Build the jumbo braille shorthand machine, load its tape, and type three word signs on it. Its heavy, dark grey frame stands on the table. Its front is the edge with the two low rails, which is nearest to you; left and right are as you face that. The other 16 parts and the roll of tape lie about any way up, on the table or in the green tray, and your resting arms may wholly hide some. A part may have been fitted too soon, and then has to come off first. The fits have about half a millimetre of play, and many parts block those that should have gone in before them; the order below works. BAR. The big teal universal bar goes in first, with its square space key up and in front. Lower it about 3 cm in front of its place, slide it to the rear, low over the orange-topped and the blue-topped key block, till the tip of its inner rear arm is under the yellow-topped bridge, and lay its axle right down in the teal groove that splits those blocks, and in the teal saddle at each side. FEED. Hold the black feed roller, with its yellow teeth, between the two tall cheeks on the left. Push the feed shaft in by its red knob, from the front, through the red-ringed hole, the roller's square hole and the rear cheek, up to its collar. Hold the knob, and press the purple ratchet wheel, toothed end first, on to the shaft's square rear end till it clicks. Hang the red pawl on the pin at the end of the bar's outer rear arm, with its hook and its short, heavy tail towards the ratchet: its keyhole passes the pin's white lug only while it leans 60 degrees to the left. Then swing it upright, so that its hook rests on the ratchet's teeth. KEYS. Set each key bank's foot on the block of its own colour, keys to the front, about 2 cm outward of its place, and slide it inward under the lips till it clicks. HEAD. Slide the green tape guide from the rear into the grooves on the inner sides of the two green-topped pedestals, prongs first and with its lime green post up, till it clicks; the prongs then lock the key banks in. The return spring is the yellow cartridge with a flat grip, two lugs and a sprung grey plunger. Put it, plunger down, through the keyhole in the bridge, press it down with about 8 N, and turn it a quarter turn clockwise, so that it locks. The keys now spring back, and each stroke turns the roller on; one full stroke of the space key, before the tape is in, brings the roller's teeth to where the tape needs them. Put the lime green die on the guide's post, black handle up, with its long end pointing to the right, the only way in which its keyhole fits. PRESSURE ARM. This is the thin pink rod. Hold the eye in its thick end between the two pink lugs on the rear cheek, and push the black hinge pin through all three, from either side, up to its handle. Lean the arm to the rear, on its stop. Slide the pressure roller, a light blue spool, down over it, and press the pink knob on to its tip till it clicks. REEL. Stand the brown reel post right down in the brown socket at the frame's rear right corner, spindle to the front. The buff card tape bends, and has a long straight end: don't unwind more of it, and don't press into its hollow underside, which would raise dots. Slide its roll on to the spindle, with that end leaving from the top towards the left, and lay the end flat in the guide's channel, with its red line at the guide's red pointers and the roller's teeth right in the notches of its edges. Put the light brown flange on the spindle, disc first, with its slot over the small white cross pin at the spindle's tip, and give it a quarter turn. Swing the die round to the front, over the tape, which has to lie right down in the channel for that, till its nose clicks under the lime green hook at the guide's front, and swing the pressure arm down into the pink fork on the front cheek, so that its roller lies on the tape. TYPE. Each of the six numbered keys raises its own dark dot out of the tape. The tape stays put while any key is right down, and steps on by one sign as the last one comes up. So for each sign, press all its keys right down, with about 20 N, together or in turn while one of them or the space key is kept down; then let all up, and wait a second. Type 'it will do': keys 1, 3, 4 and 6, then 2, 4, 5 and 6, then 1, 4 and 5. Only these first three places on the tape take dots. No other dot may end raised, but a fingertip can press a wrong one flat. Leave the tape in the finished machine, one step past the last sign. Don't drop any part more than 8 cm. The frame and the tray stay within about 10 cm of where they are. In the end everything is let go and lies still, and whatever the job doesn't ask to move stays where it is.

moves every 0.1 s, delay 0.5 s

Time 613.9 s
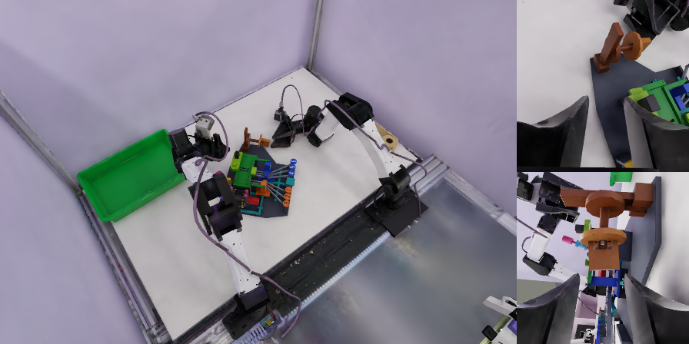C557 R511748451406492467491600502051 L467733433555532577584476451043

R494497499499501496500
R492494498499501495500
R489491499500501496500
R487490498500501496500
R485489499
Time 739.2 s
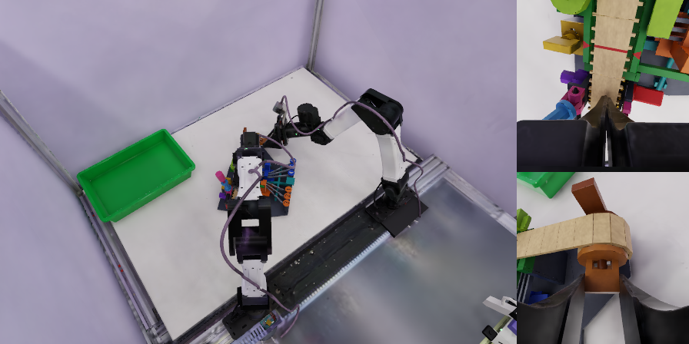C557 R503746448404526508517535592036 L481740388477592531597525495000

R502500500475499506490 L499502499
R502500500475499506490 L499502499
R502500500476500506490 L500502499
R502500501477500505490 L500502499
R502500501478500505490 L500502499
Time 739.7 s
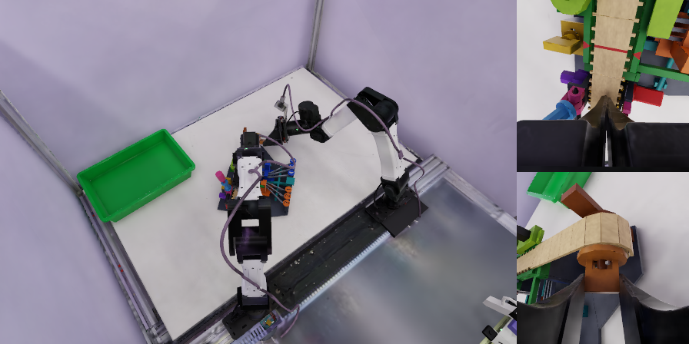C557 R503746449402521500514563577036 L481740388477592531597525495000

R502500501479500505490 L500502499
R503500501480500505490 L500502499
R503500501481500504490 L500502499
R502500501482500504490 L500502499
R502500501483500504490 L500502499
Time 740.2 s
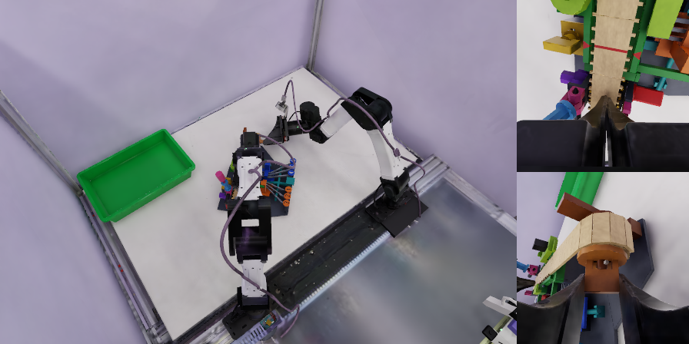C557 R503746450401515495509583555036 L481740388478592531597525495000

R502500501484500504490 L500502499
R502500501485500504490 L500502499
R503500501486500504490 L500502499
R503500501487500503490 L500502499
R502500501488500503490 L500502499
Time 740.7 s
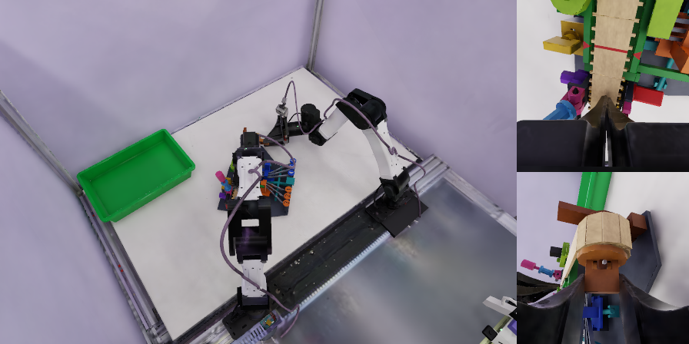C557 R503746450401509492506594534036 L481740388478592531597525495000

R502501501489500503490 L500502499
R503501501489500503490
R503500501490500503490
R503500501490500503490
R503501501492500502490
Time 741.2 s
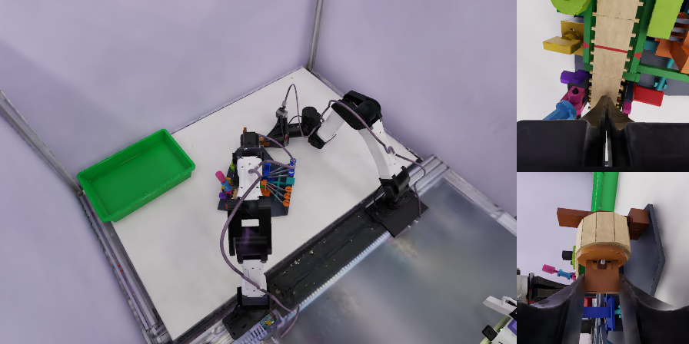C557 R503746450400503491502599516036 L481740388478592531597525495000

R502500501493500502490
R503500501495500502490
R503500501
R503501501
R503501502
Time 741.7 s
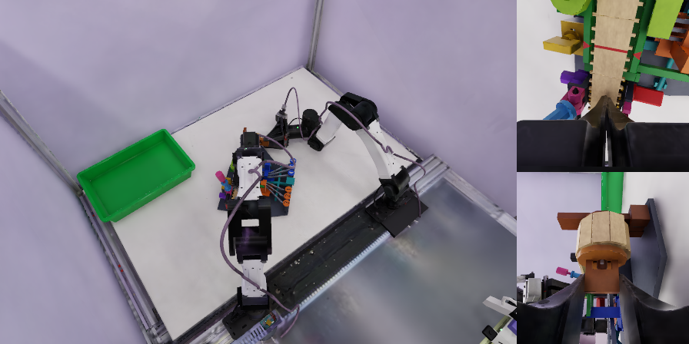C557 R503747450400500491499600502036 L481740388478592531597525495000

R502501502
R502500501
R502500501
R502500501
R502500501
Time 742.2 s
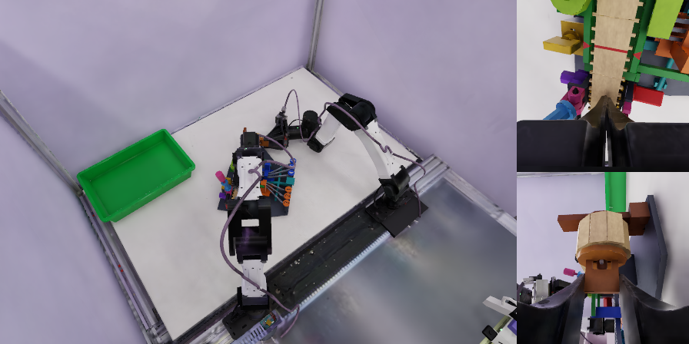C557 R503747450400498491498600496036 L481740388478592531597525495000

R502500501
hold
hold
hold
hold
hold
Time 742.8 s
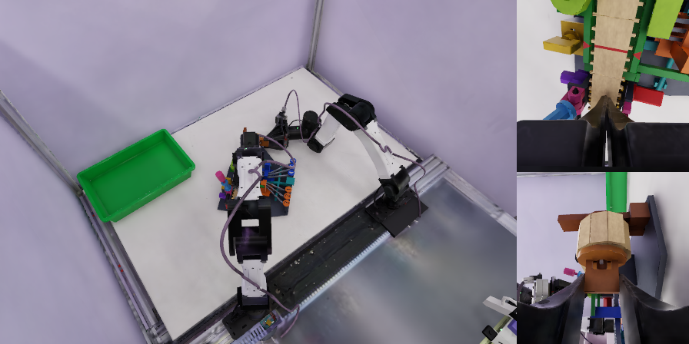C557 R503747450400497491498600496036 L481740388478592531597525495000

R499500498500500500517 L500497499
R498500497500500500517 L501492499
R504500499500500500516 L504485499
R510500502 L507479497
R519501503 L512471497
R526502502 L516464498
R525498501 L518456502504500500500
R520490500 L521452505506499500500
R517476498502499500500 L523445501506495500500
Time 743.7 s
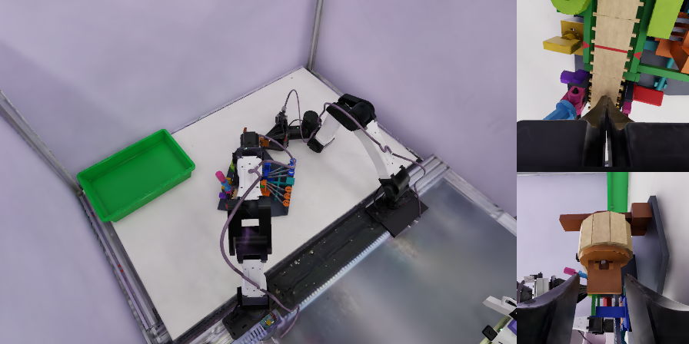C557 R503746450400496491497600497051 L481740388478593530597525495000

R518464497 L525437497506491501500
R515456496505500500500 L520438495508481501514
R511455496508502500500 L514444492509472502508
R506464493509503498500 L503457488511462503511
R503474489509503497500 L496465488512455504500
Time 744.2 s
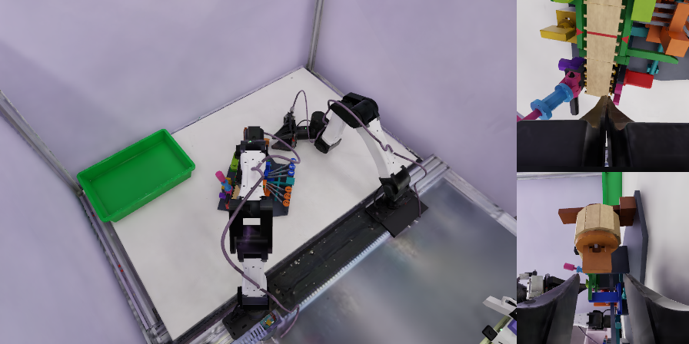C557 R512749452400498493498600495051 L484734386478594526597525492000

R501480487510503495500 L490471491516453505509
R500482486511504495500 L488471495519453506506
R500483483515504494500 L486472499521455507508
R501483481519504495500 L485472502523457508505
R503489479527503495500 L484473504524460509508
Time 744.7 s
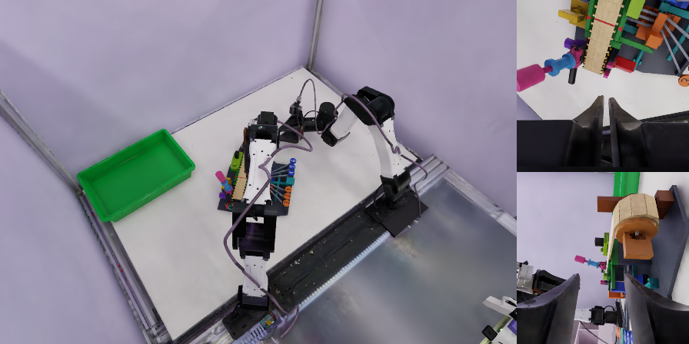C557 R517734451400496493496600505051 L490719385470592525595527516009

R504494478534502495500 L484473504524462509505
R505500475545500497500 L483472505525465509508
R507502472555497499500 L483472506525467510506
R507503471554495501500 L481473506525470510510
R507503472550494502500 L480473507525471510507
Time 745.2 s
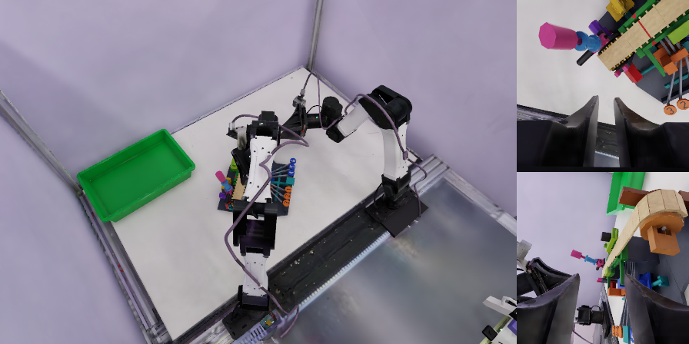C557 R518726445400500494498597524051 L486717382452587516572529563020

R506502477543495503500 L478474507524474510507
R506503480537495502500 L477476506523477510500
R505503485528497502500 L477481506519483508500
R504502488521498501500 L479486505514489507500
R503503491513499500500 L482489505511494505500
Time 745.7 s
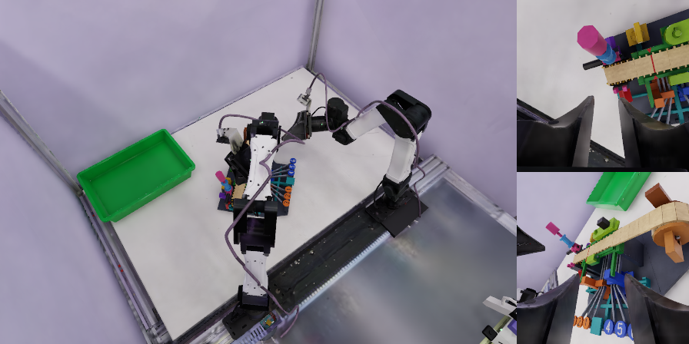C557 R520723434400502490494570571051 L482716384440579511542520589033

R502502493507500499500 L485487506511497505500
R501501494503500499500 L490483506511498504500
R501502494 L494479505510499504500
R502502494 L496474504510500504500
R502502494 L496473503509500504500
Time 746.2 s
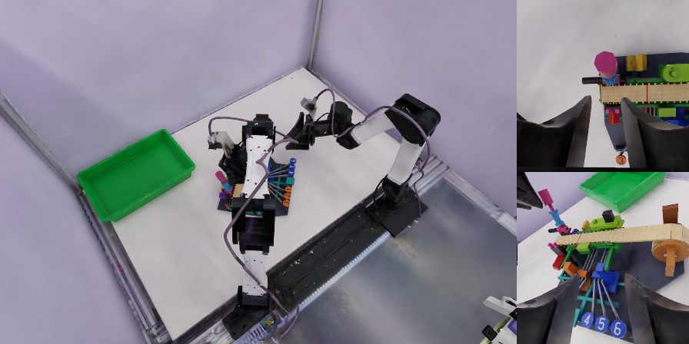C557 R522722429401501485487536592051 L475717385433574507521510597037

R502502495 L496473502509500504500
R501502498 L496473501509500504500
R500502500 L497474501509500504500
R500503501 L498477501508500503500
L499484502505500502500
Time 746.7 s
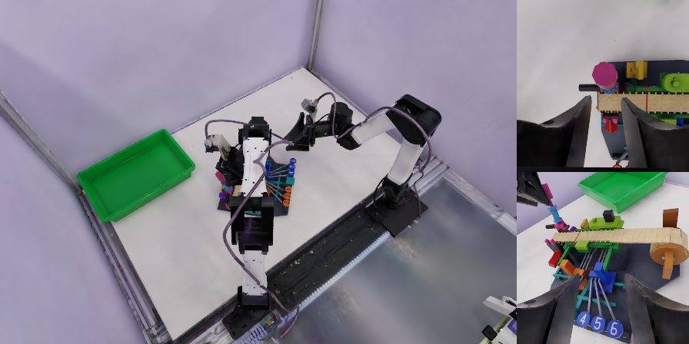C557 R522722428401502485486531594051 L473720386432573506519509598037

L501493503
L502501503
L502505501
L502506500
L501506500
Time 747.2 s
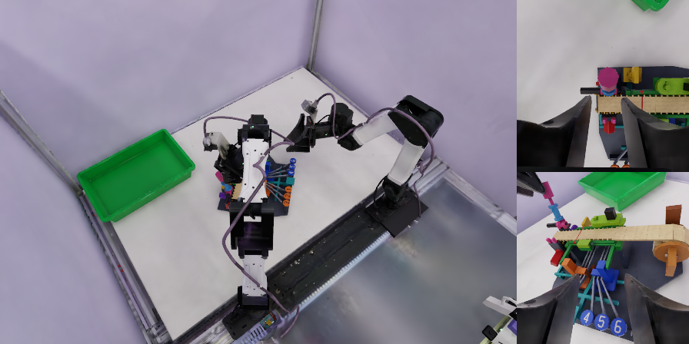C557 R522723427401503485487532594051 L472714386430570511518503598037

L501506500
L501506500
L501505500
L501503500
hold
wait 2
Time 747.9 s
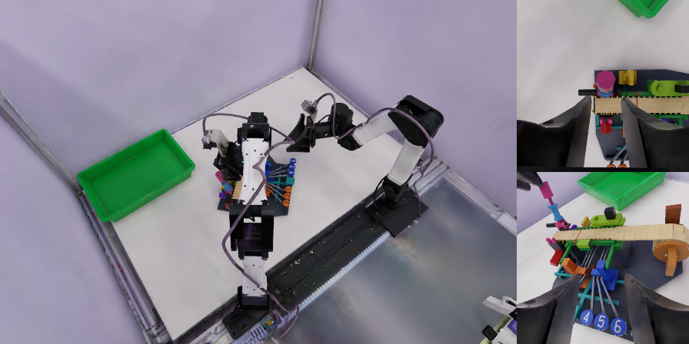C557 R522723427401503485487532594051 L471712386429570513518500598037

hold
hold
L498504501500500498500
L495507502
L491510503501500497500
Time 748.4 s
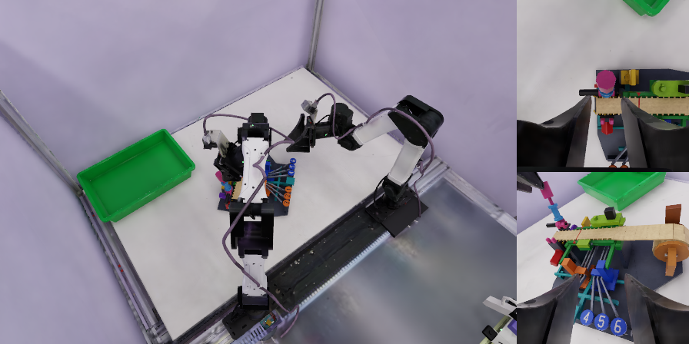C557 R522723427401503485487532594051 L471713386429570511518503598037

L489514504501500496500
L487516503500500497500
L487516502
L491513503
L493511503
L495507502
L496505501
L497505499
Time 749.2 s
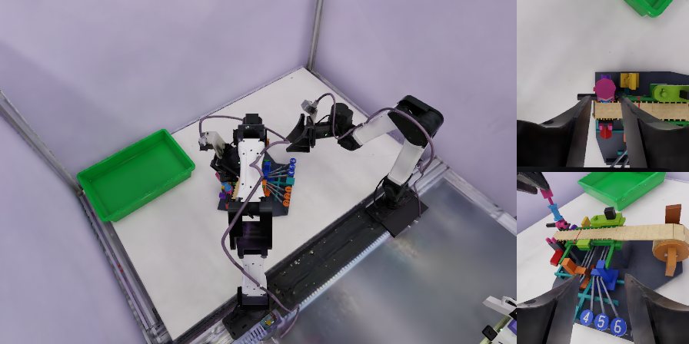C557 R522723427401503485487532594051 L469716387431571510517502599037

L497504498
L497504498
L497502498
hold
L500497500
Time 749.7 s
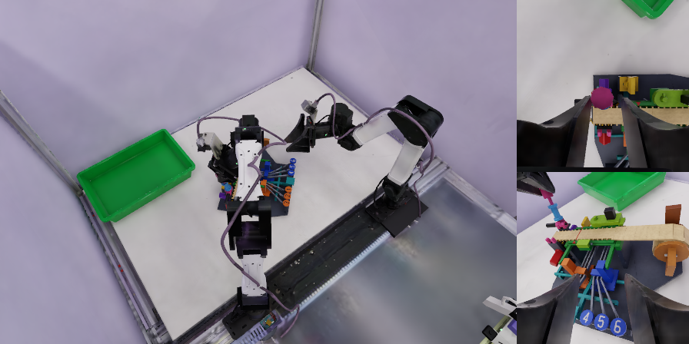C557 R522723427401503485487532594051 L467718388431571511518502598037

L501496500
L501495499
L500496499
hold
hold
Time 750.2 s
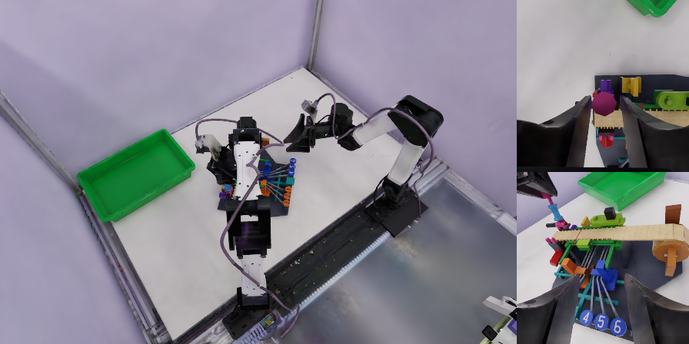C557 R522723427401503485487532594051 L466720388432572510518503598037

hold
hold
L500502500500500500495
L500501500500500500495
L500501500500500500495
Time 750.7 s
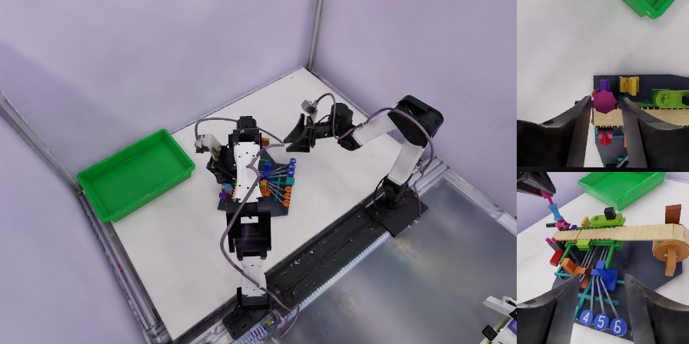C557 R522723427401503485487532594051 L466719388432572512518501598037

L500501500500500500494
L500500500500500500495
L500500500500500500494
L500500501500500500494
L500500500500500500495
L500500501500500500494
L500500500500500500494
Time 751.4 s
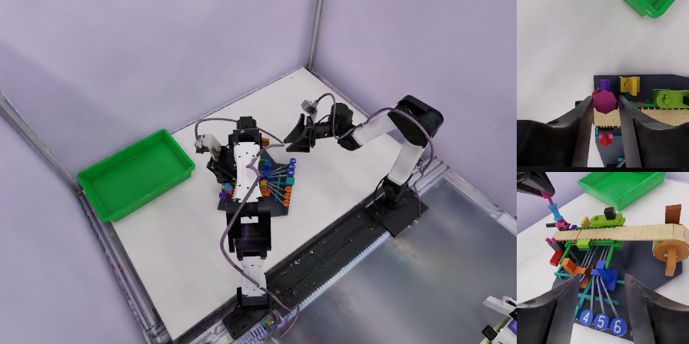C557 R522723427401503485487532594051 L466719388432572512518501598030

L500500500500500500495
L500500501500500500495
L500500500500500500507
hold
hold
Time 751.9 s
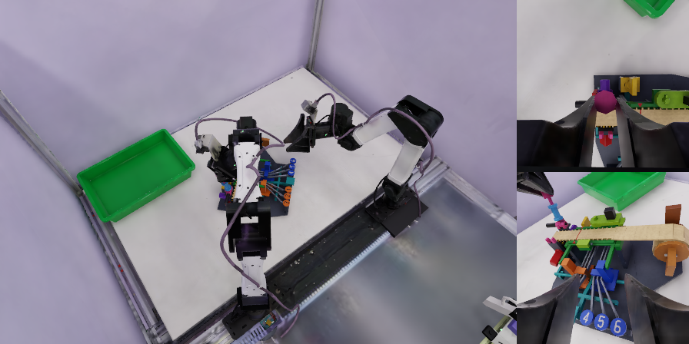C557 R522723427401503485487532594051 L466719388432572512518501598024

hold
L505499499
L510498498
L518498497
L523498495
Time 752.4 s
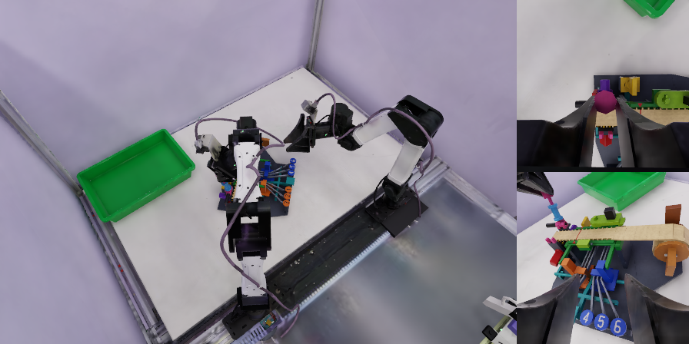C557 R522723427401503485487532594051 L466719388432572512518501598023

L528499493
L531501492
L532504491
L531507491500499497500
L529510492500498497500
L526513492500498498507
L525517493500497499500
L524520493
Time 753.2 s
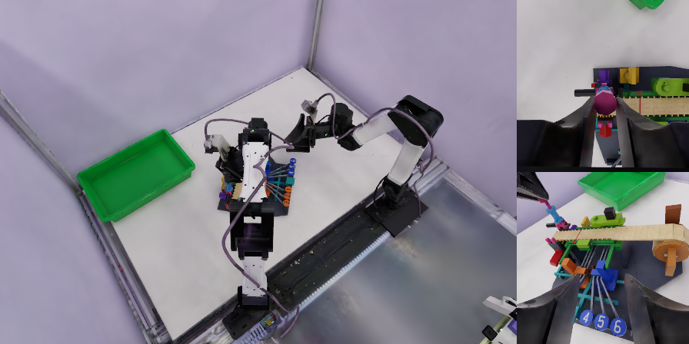C557 R522723427401503485487532594051 L473719387430571513519502598023

L522523494
L521525495
L518528496
L517530497
L514533498
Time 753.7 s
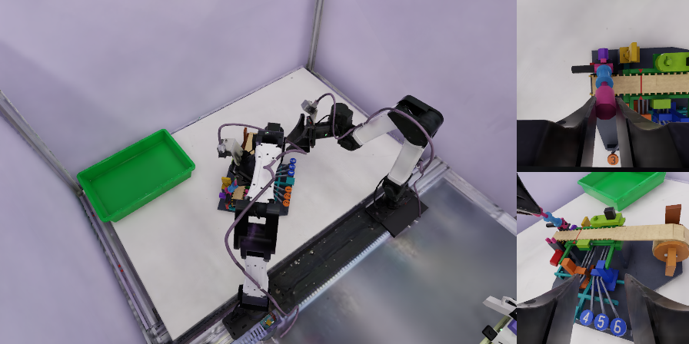C557 R522723427401503485487532594051 L483721385431571514520501598022

L512534499
L509533499498498499500
L507531500
L505526500
L505522500
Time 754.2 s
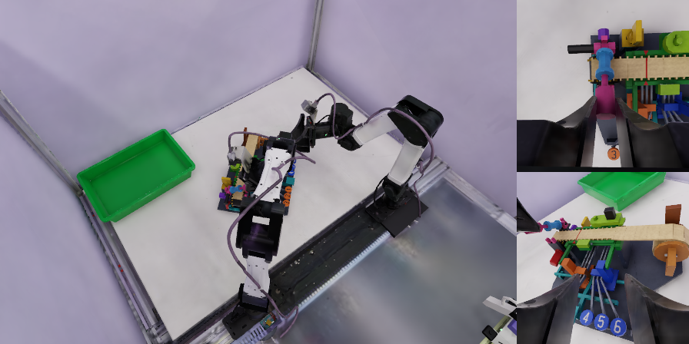C557 R522723427401503485487532594051 L489727383431571514520500598022

L503519500
L503517499
L502515499
L502513498
L502512498
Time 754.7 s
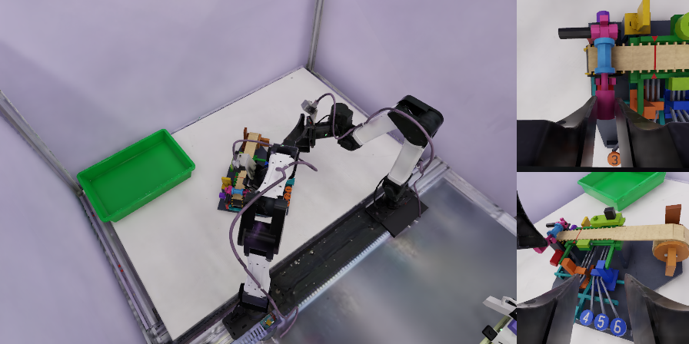C557 R522723427401503485487532594051 L492735383432572514519500598022

L502512498
L502511498
L502511498
L501510498
L501509498
